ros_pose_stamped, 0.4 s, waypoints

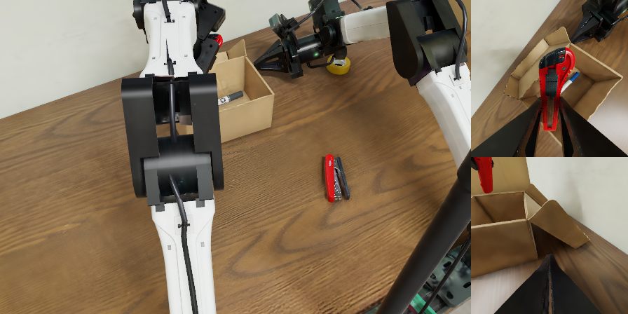R 593 -197 53, 39 87 -29, 91 -41 -1, 0. L 535 -17 162, 42 -41 -81, -81 -56 -14, 25. Camera -93 260 694, 56 -32 -76, -50 -87 0
right_pose: {position: {x: 0.5929, y: -0.1971, z: 0.0532}, orientation: {x: -0.675, y: -0.437, z: -0.497, w: 0.326}}
right_gripper: {position: 0.0000}
left_pose: {position: {x: 0.5351, y: -0.0166, z: 0.1620}, orientation: {x: 0.832, y: -0.460, z: 0.299, w: 0.080}}
left_gripper: {position: 0.0250}

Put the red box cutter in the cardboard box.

right_pose: {position: {x: 0.5928, y: -0.1972, z: 0.0540}, orientation: {x: -0.673, y: -0.438, z: -0.501, w: 0.323}}
left_pose: {position: {x: 0.5405, y: -0.0312, z: 0.1740}, orientation: {x: 0.823, y: -0.461, z: 0.317, w: 0.094}}
left_gripper: {position: 0.0000}
